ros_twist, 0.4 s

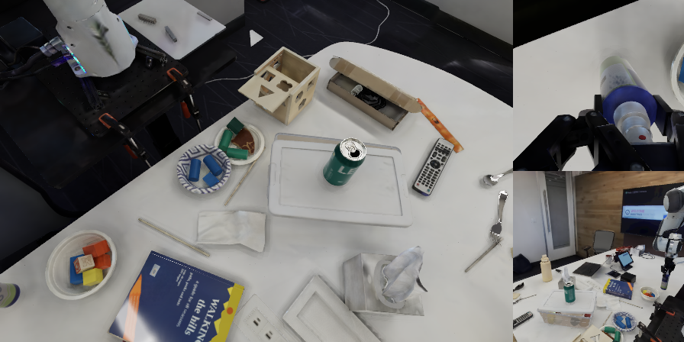R 272 -527 175, -1 0 -100, 41 91 -1, 50. Camera 693 -178 728, -30 34 -89, 74 68 1

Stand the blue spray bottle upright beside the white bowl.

twist: {linear: {x: 0.000, y: 0.002, z: -0.049}, angular: {x: 0.00, y: 0.00, z: 0.00}}
gripper: {position: 0.011}
